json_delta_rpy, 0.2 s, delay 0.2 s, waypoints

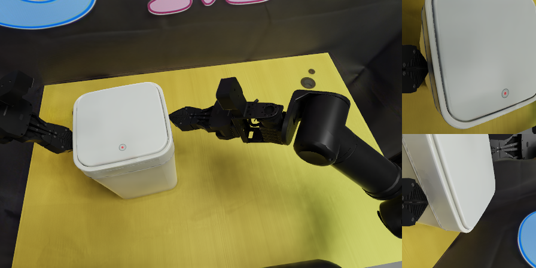R 483 50 240, 39 81 -44, 90 -43 1, 0. L 439 297 249, -4 -49 -87, -100 6 1, 0. Camera 141 32 788, 46 -7 -88, -14 -99 0

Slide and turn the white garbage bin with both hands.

{"right": {"position": {"x": 2.7, "y": -50.9, "z": 0.0}, "rotation": {"roll": 1.2, "pitch": 0.3, "yaw": 1.0}}, "left": {"position": {"x": -10.1, "y": -69.3, "z": 10.0}, "rotation": {"roll": -0.1, "pitch": -0.7, "yaw": -1.0}}}
